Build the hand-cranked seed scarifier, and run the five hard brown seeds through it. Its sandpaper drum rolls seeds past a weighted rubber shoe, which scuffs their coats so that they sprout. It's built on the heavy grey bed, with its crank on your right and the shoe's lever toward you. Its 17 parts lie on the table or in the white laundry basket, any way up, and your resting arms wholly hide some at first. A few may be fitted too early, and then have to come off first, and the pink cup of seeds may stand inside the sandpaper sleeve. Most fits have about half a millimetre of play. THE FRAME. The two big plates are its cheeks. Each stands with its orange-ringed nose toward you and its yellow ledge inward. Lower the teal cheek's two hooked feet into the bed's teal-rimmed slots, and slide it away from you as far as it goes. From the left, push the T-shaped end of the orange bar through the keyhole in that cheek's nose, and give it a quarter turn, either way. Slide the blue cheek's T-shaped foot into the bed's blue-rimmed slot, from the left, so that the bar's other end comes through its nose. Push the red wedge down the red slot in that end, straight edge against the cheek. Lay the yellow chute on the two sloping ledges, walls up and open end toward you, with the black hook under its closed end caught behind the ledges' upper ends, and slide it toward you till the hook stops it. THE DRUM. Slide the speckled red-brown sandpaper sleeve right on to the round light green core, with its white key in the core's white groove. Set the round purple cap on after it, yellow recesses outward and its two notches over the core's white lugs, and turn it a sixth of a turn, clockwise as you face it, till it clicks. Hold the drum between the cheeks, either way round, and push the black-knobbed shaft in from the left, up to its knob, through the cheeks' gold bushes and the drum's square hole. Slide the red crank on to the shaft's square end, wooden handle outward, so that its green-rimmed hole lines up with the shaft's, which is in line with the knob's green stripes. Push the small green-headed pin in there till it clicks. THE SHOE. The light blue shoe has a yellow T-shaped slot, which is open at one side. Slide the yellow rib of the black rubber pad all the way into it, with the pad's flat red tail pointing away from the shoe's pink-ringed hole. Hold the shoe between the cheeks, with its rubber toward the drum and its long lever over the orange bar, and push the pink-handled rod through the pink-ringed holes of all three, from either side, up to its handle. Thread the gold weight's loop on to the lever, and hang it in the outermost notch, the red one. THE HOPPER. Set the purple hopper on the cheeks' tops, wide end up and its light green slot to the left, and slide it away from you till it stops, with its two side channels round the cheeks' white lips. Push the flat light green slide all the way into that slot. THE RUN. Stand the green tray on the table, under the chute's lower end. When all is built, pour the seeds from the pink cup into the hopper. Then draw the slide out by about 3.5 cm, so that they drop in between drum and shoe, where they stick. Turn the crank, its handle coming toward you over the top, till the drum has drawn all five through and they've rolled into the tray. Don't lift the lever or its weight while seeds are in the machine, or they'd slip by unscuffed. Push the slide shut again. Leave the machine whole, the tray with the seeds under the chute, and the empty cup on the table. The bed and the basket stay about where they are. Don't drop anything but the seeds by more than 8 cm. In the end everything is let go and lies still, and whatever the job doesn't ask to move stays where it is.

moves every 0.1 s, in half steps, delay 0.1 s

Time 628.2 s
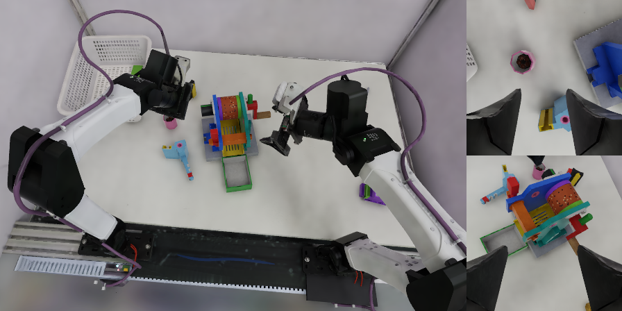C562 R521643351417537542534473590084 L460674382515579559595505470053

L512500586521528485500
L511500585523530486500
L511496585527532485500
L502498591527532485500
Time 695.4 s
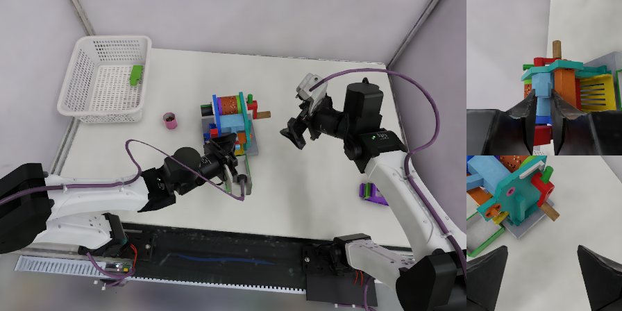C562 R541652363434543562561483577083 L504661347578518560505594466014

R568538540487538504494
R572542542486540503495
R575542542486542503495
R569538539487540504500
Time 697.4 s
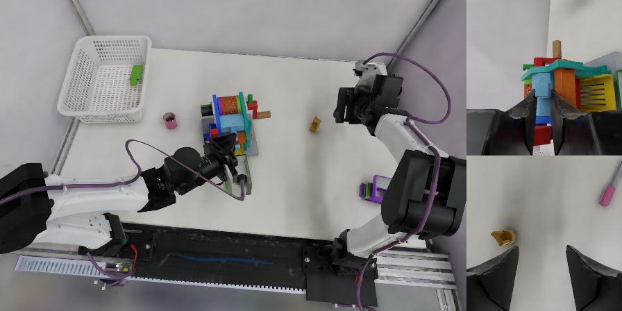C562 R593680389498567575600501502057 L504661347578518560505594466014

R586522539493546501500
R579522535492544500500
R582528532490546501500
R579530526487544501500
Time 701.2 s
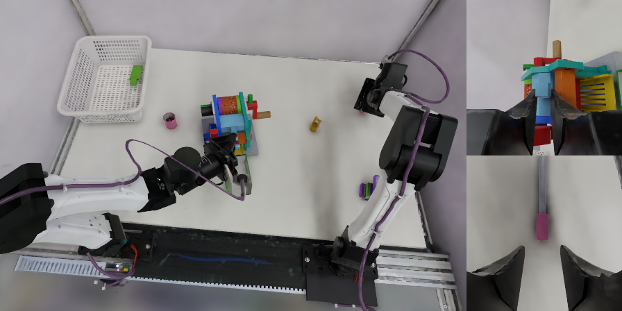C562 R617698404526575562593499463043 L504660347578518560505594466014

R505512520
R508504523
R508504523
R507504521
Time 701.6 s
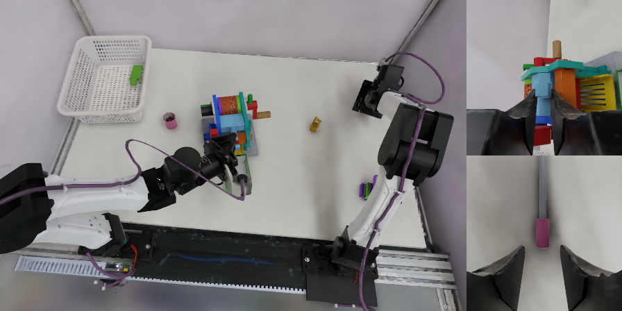C562 R618701406526575561593499463043 L504660347578518560505594466014

R508504520
R508506520
R508506517
R506502514
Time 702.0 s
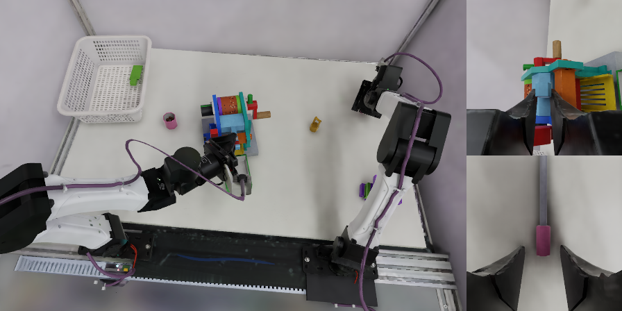C562 R618703408526575561593499463043 L504660347578518560505594466014

R506498511
R504498507
R504498507
R504498507
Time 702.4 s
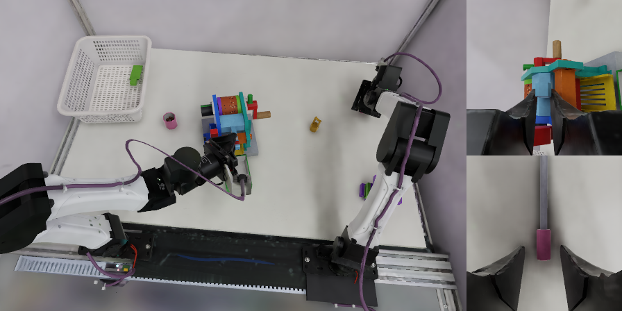C562 R619703408526574562593499463043 L504660347578518560505594466014

R504498507
R504498504
hold
hold
hold
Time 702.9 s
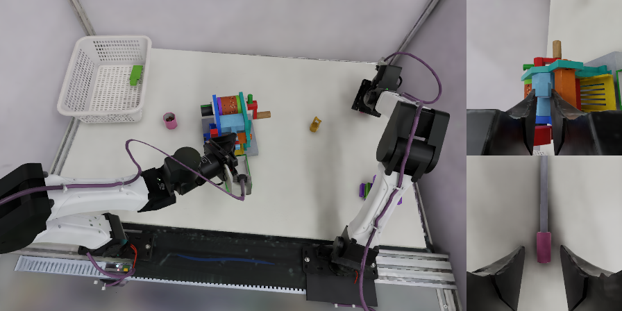C562 R619703409526574563593499463043 L504660347578518560505594466014

R500500500500500500460
R500498500500500500460
R500500500500500500472
R500500500500500500486
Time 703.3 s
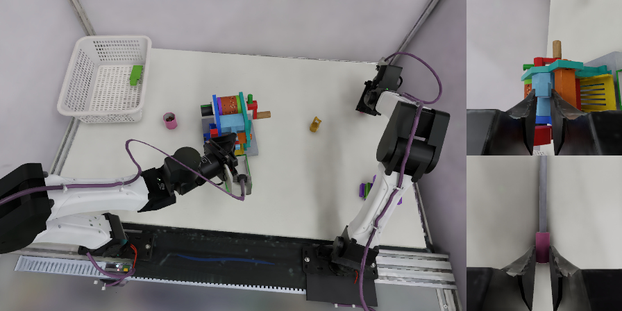C562 R619703409526574563593499463015 L504660347578518560505594466014

R500498500500500500486
R500500500500500500486
R497488500
R496476499
R496456499
R497438497
R496430496
R494426494
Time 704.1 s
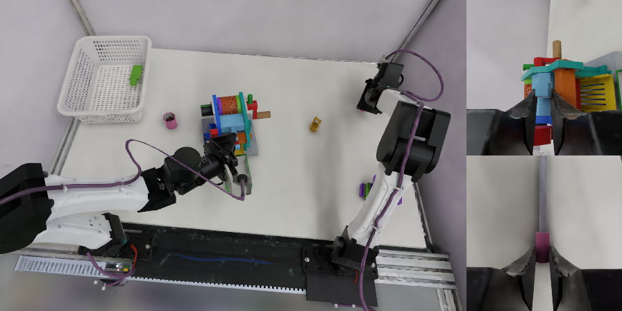C562 R619700410526574562593499463015 L504660347578518560505594466014

R494436491
R494444491
R494452494
R494456494
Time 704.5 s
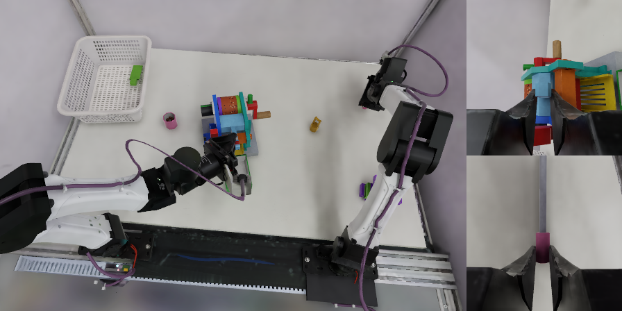C562 R619697409526575561593499463015 L504660347578518560505594466014

R496460499
R499468501
R497486503
R497504500
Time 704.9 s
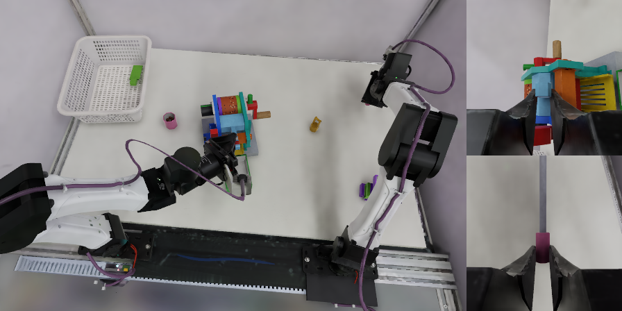C562 R619690409526573563593499462015 L504660347578518560505594466014

R497514497
R499512499
R499512499
R499512499
R499512499
R499512499
R499512499
R499510499
R499510499
R484502496500490497490
R470492495503480494490
R453486487509464489490
R439468484514450486490
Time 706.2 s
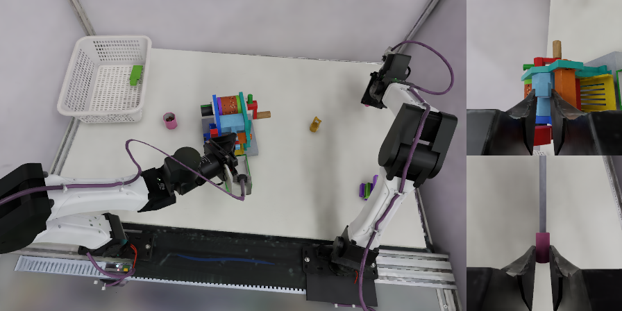C562 R617695406525575561594497465015 L504660347578518560505594466014

R432442488524442482490
R434422498531438480490
R432422499534436478490
R431434495533436479490
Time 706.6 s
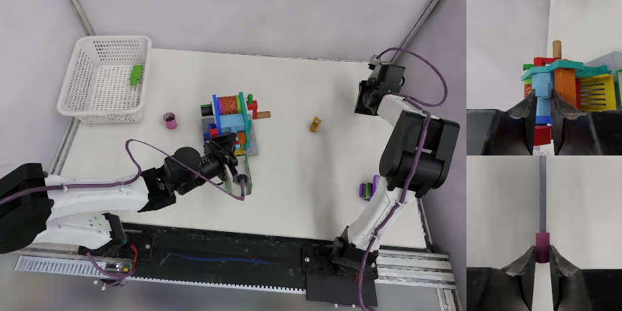C562 R609690401514570570599493488015 L504660347578518560505594466014

R428444489531434478490
R427448488528434478490
R427446488530434476490
R424444488531434478490
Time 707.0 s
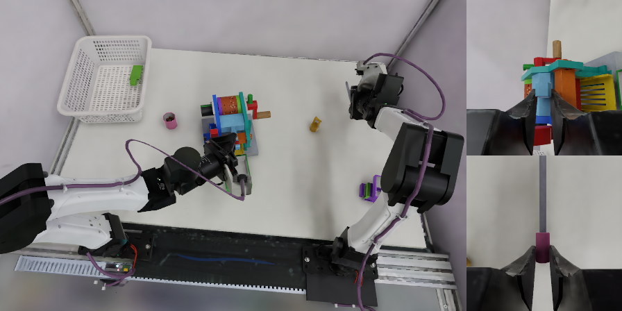C562 R600687397499563578598485513015 L504660347578518560505594466014

R422444487531434478490
R422446484530432479490
R421448482530432479490
R420452478527432479490
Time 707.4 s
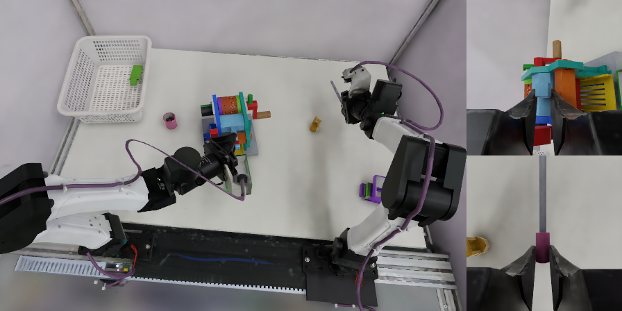C562 R591682394483556581590475536015 L504660347578518560505594466014

R418456474527432479490
R417458472527432479490
R415462468526432480490
R417464464526432480490
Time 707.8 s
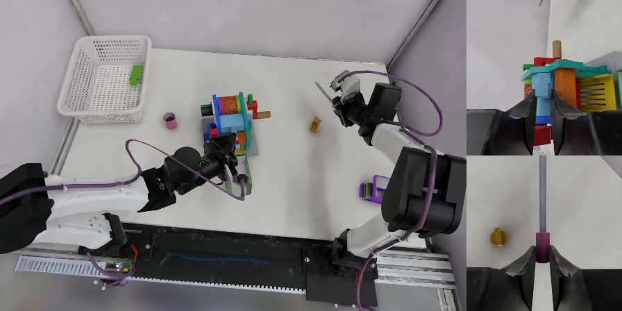C562 R582677391467550580575463555015 L504660347578518560505594466014

R415468462523432480490
R416472457521432482490
R416476454519432482490
R414480450517432483490
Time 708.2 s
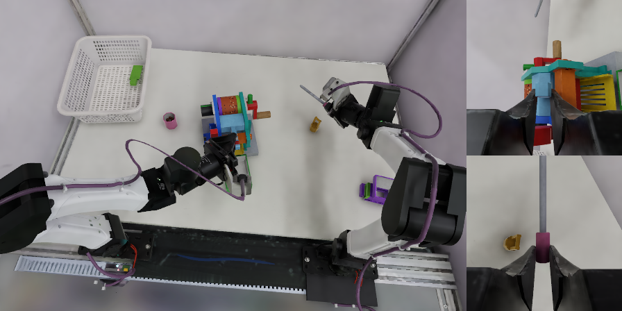C562 R572672388451547574554450568015 L504660347578518560505594466014

R416480448517432483490
R414478450517432483490
R416472451519432485490
R417464453521432485490
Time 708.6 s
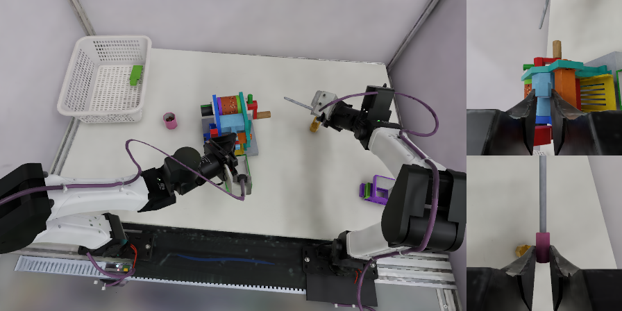C562 R562672382438549561529442576015 L504660347578518560505594466014

R420456453524434487490
R421456448523434489490
R424458448520440495490
R428460450517446497490
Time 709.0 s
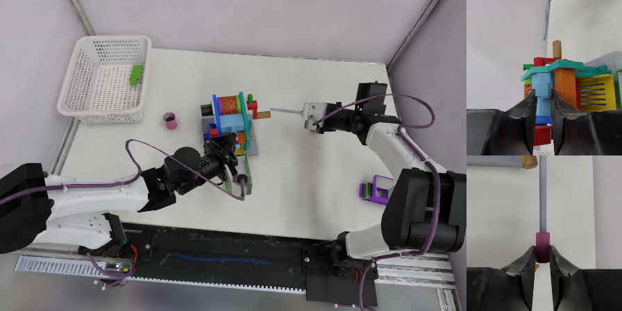C562 R553668378428550547503434575015 L504660347578518560505594466014

R444468457513458502490
R448472464510468504490
R452472471508476506490
R452472474507480507490
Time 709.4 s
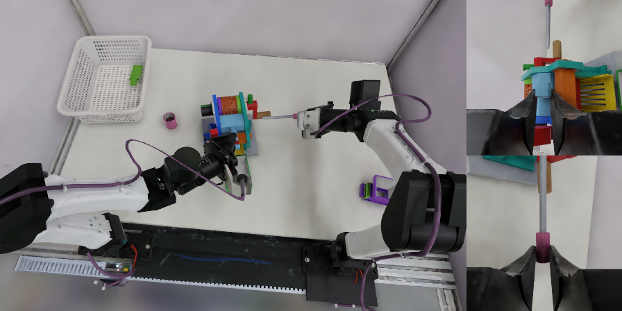C562 R547667374424551540491431572015 L504660347578518560505594466014

R456472476504482507490
R462478478503486509490
R465482481501488507490
R466484483501490507490
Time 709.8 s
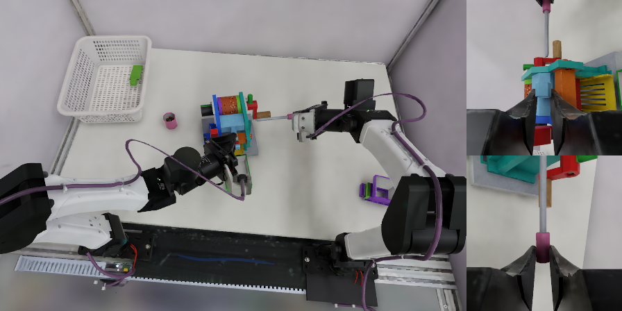C562 R543666373422551537488430570015 L504660347578518560505594466014

R466484483501492507490
R475486486501494507490
R482490487500496506490
R490496487497496506490
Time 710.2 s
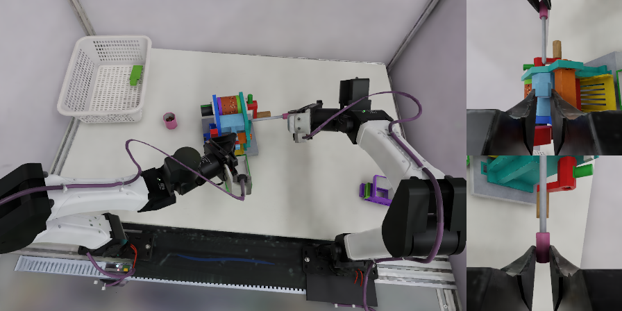C562 R539664372421549536487428569015 L504660347578518560505594466014

R492500486497496506490
R492500486497496506490
R492500486497496506490
R492498486497496506490
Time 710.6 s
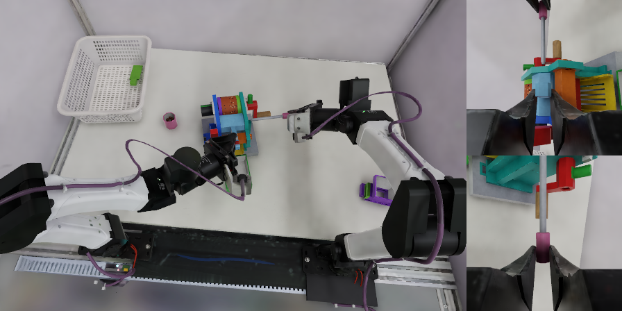C562 R539664372421549536487429569015 L504660347578518560505594466014

R492496489499496504490
R492494491499496504490
R492496494
R494500494
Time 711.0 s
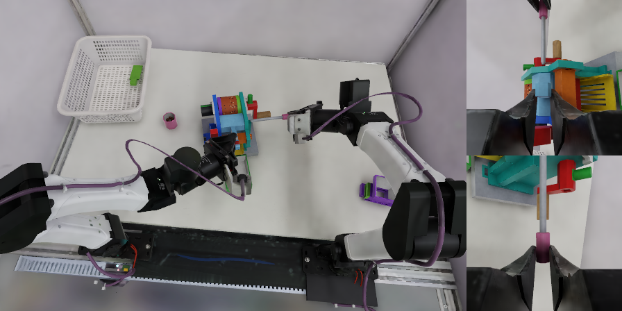C562 R539663371420548536488429569015 L504660347578518560505594466014

R496500496
hold
hold
hold
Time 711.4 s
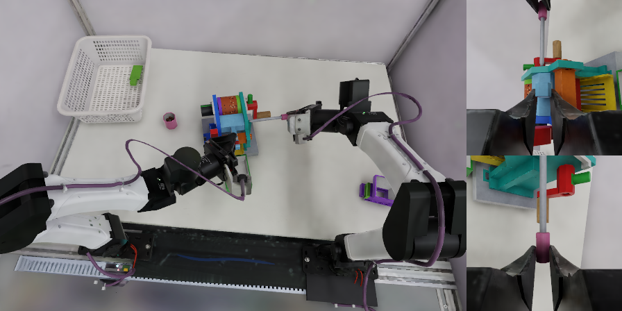C562 R538663371419548535488429569015 L504660347578518560505594466014

hold
R500502500
R499502501500504497490 L499500501
R497502503501504496490
R497502503503506494490
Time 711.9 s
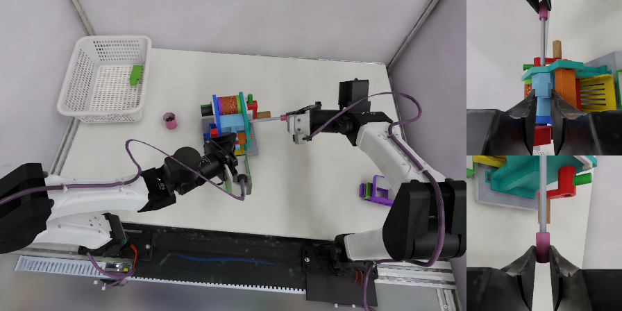C562 R537663370419548533488430570015 L504660347578518560505594466014

R503502506504506493490
R507502507504506493490
R506502509503506494490
R506502509504504496490
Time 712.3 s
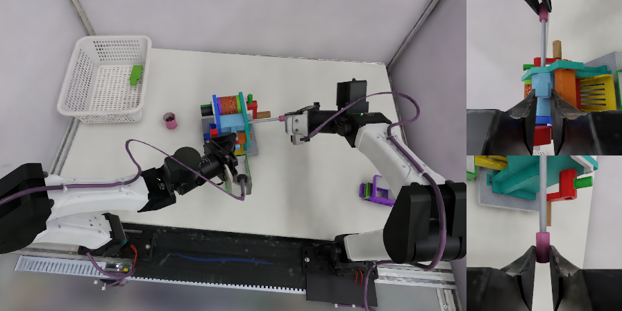C562 R537663370419548534488430570015 L504660347578518560505594466014

R506502509504504496490
R506500509504504496490
R506500509
R506498506
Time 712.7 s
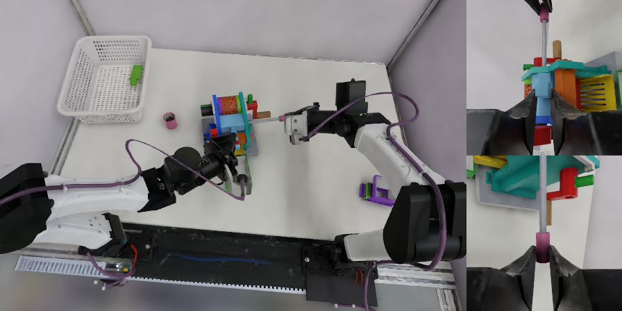C562 R537664370421549536487430570015 L504660347578518560505594466014

R504498504
hold
hold
hold
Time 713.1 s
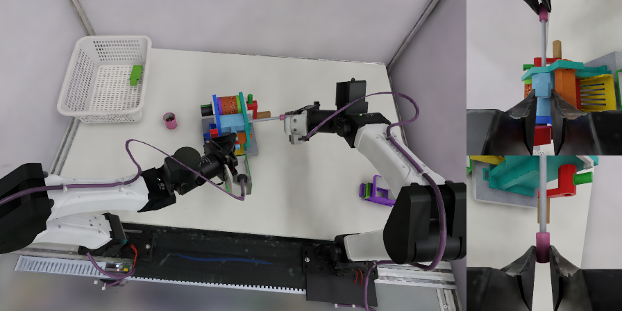C562 R537664371421550537487429569015 L504660347578518560505594466014

hold
R497500500
R493502499
R492502497
R492500497
R490498498
R490498498
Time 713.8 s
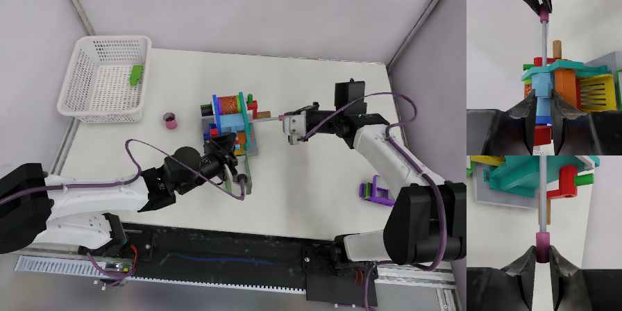C562 R537664370421550537488429569015 L504660347578518560505594466014

R489500500
R490500498
R492500500
R494500500
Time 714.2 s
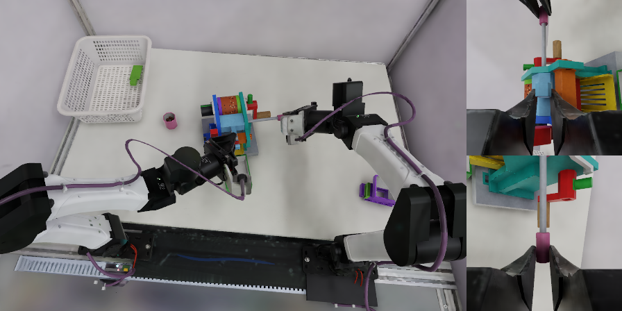C562 R535664370421549537488429569015 L504660347578518560505594466014

R496500499
hold
hold
hold
hold
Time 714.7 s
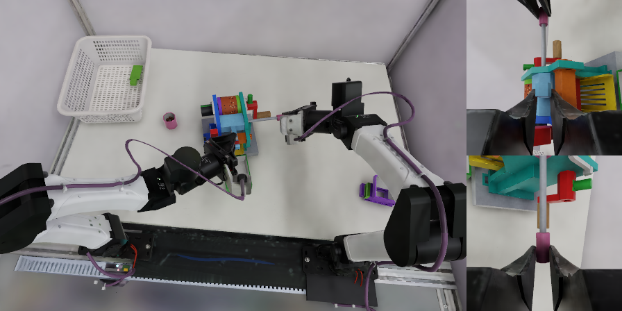C562 R535663370421550537488429569015 L504660347578518560505594466014

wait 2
R496502499
R492502497
R487502498
R486502497
R484502496
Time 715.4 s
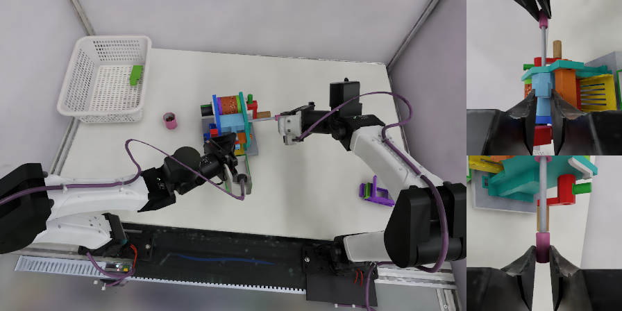C562 R533663370421549537487429569015 L504660347578518560505594466014

R484502496
R484502496
R484502496
R490502498
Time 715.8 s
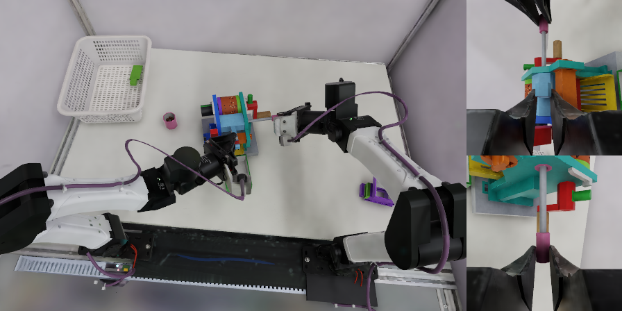C562 R531663370421549537487428569015 L504660347578518560505594466014

R496502499
hold
hold
hold
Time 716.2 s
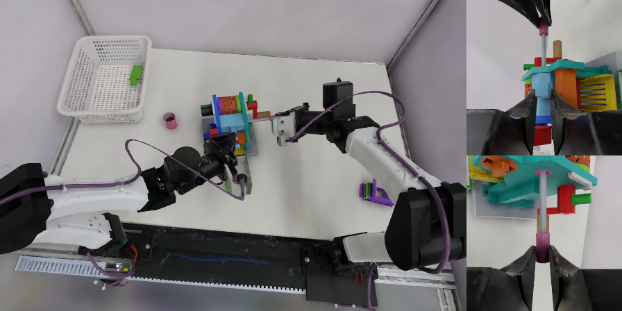C562 R530663370421549537487429569015 L504660347578518560505594466014

L501508496508500503490
L503512492517500503490
L503520492530500505490
L502528490541498507490
L500528492542498509490
L499524493538498507490
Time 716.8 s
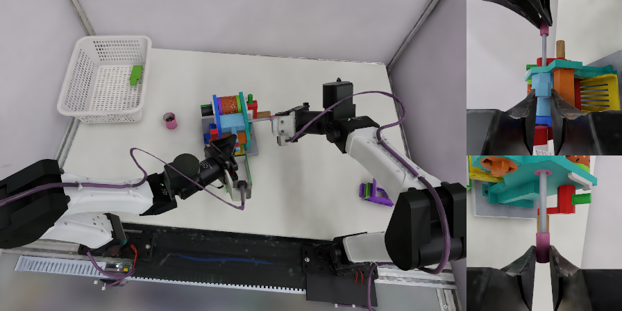C562 R530663370421550537488429569015 L505663347577510563504598480014

L497518494530498507490
L499514493523500506490
L499510493516500504490
L500508494510500504490
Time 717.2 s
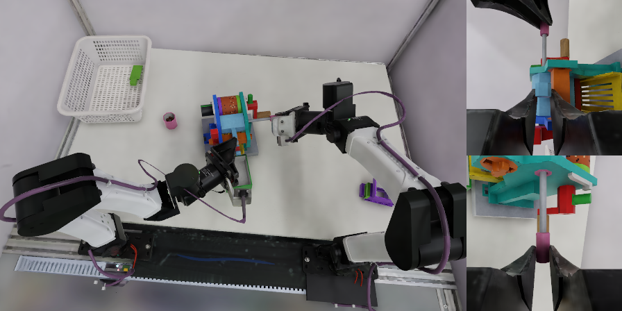C562 R530663370421550537488429569015 L505665347577504564502600491014

L500506494508500503536
L500506494507500504536
L500508494504500504532
L500532494497500511500
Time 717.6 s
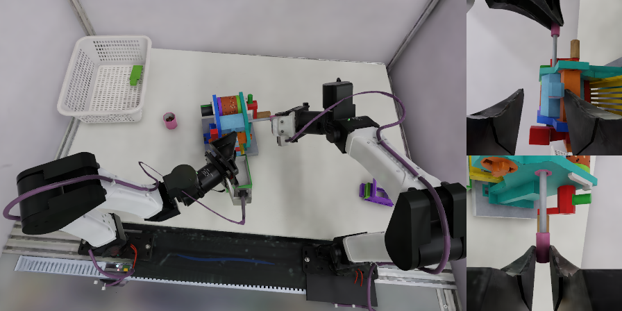C562 R530663370421550537487429569015 L505660347577497564507600497049

L500540494494500514500
L499538496496500513500
L499532496496502510500
L489526489496502510500
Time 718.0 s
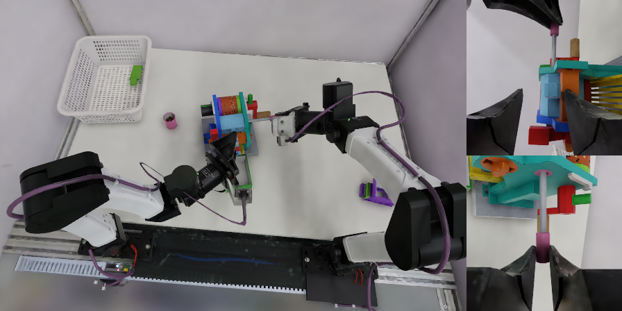C562 R530663370421550537487429569015 L505663347576500565503600496049

L479518481497502506500
L473508476
L473494476
L476488481
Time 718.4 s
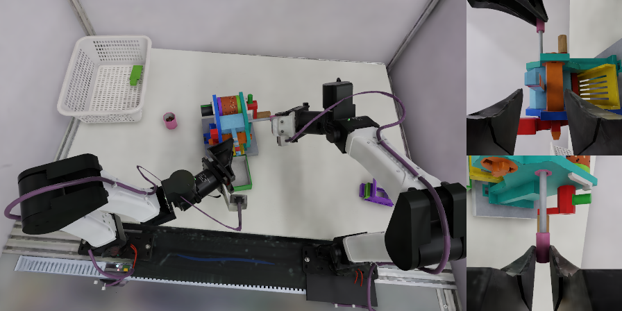C562 R530663370421550537487429569015 L501666344577503564500600495049

L480490486
L486498491
L486500491
L485498490
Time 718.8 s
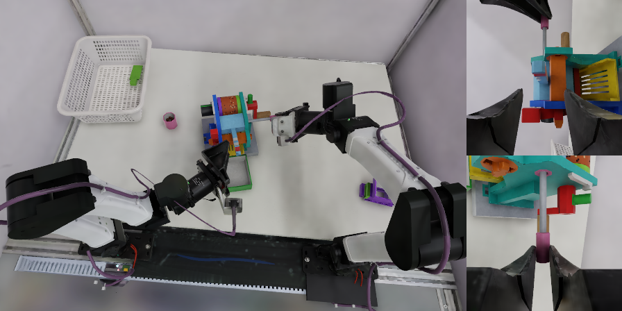C562 R530663370421550537487429569015 L499665342577502564501600495049

L483498489
L485494487
L490498493
L493500496
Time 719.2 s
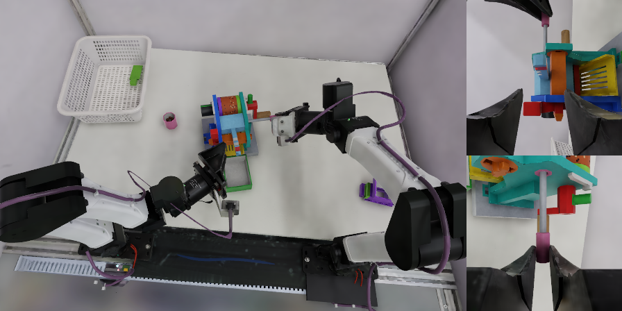C562 R530663370421550537487429569015 L497665340577502564501600495049

L496502499
L496502499
hold
hold
hold
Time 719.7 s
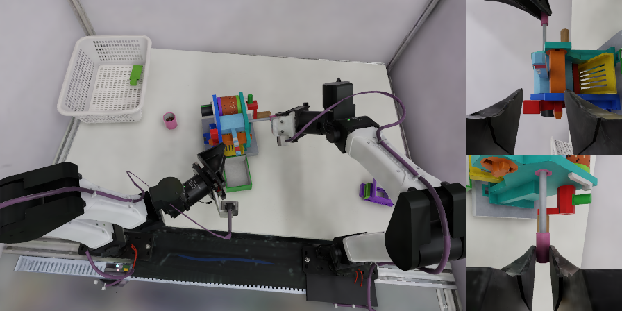C562 R530663370421550537487429569015 L497665340577502564501600495049

hold
hold
hold
hold
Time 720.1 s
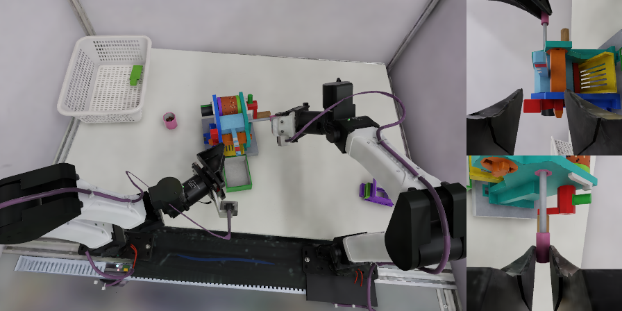C562 R530663370421550537487429569015 L497665340577503564501600495049

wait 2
R492500497
R483500497
R484500498
R480500497
R477500497
R477500497
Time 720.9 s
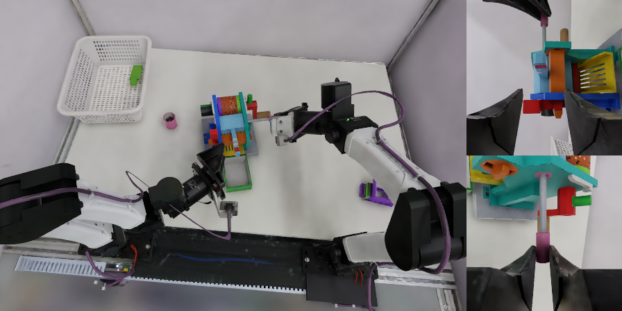C562 R529663369421550537488429569015 L497665340577503564501600495049

R475500497501500501490
R475502497
R477502497
R482502498
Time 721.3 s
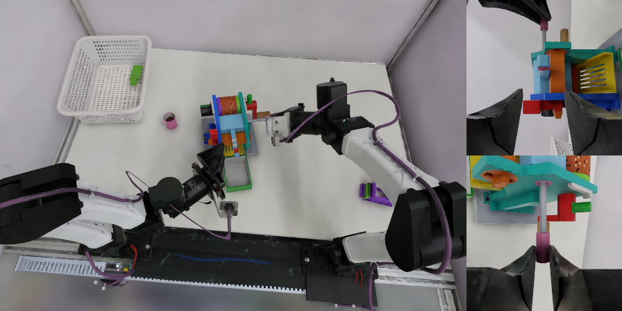C562 R526663369421550537487429569015 L497665340577503564501600495049

R487502498
R490502498
R490502498
R490500498
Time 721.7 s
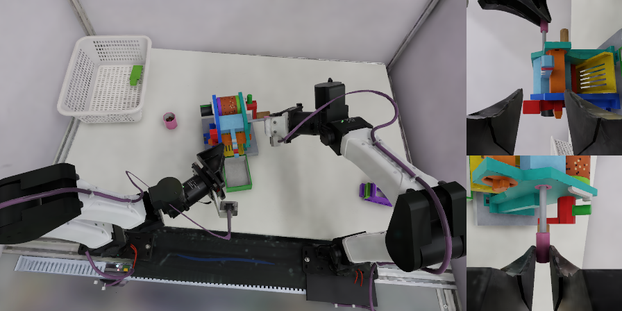C562 R526663369421550537488429569015 L497665340577503564501600495049

R492500500
R496500499
hold
hold
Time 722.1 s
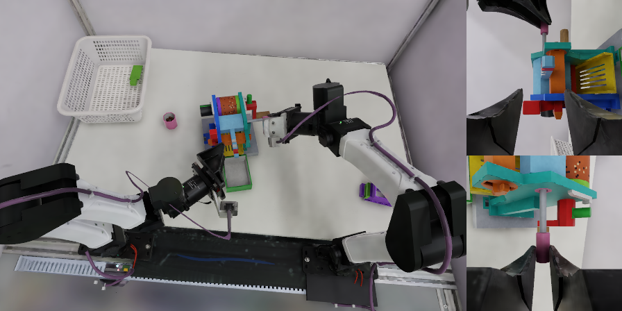C562 R525663369421549537488429569015 L497665340577503564501600495049

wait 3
R494500500
R489500497
R487500498
R483500497
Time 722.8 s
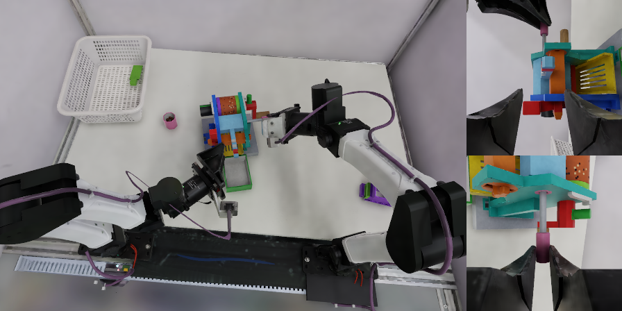C562 R523663368421549537488428569015 L497665340577503564501600495049

R486502497
R486500497
R492500497
R496502499
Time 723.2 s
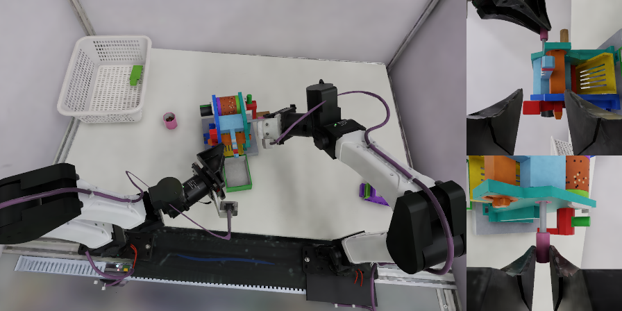C562 R521663368421549537487428568015 L497665340577503564501600495049

hold
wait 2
R493502499
R487500498
R486500497
